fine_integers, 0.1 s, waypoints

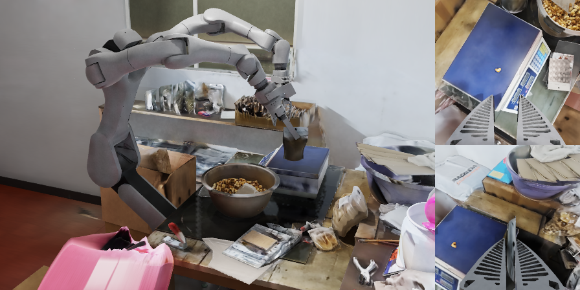R 663 141 279, 53 21 -82, 38 -93 0, 16. L 546 392 243, 8 -14 -99, -87 -49 0, 49. Camera 982 -1597 871, -33 88 -34, 94 35 0
66260,14064,27880,-28408,-5571,-8887,1573,54599,39185,24297,26349,-15364,2209,4886

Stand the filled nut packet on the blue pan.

64156,19683,26880,-27657,-7544,-8512,947,54650,39222,24231,26376,-15354,2161,4958
